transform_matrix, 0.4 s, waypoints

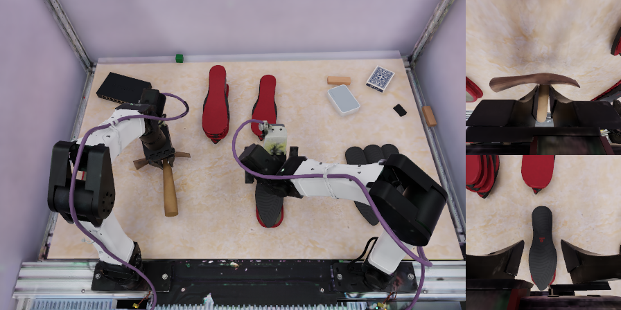R 281 -54 65, 72 -1 -69, -1 -100 0, 86. L 310 243 57, 17 -3 -98, 26 -96 7, 22. Camera -165 15 956, 49 3 -87, 1 -100 -3
right matrix: 0.694 -0.012 0.720 0.281 -0.009 -1.000 -0.008 -0.054 0.720 -0.001 -0.694 0.065; gripper: 0.086
left matrix: 0.951 0.256 0.171 0.310 0.264 -0.964 -0.028 0.243 0.158 0.072 -0.985 0.057; gripper: 0.022

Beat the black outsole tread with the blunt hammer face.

right matrix: 0.695 -0.011 0.719 0.281 -0.010 -1.000 -0.005 -0.053 0.719 -0.003 -0.695 0.042; gripper: 0.087
left matrix: 0.942 0.268 0.203 0.310 0.278 -0.960 -0.023 0.244 0.189 0.078 -0.979 0.035; gripper: 0.000
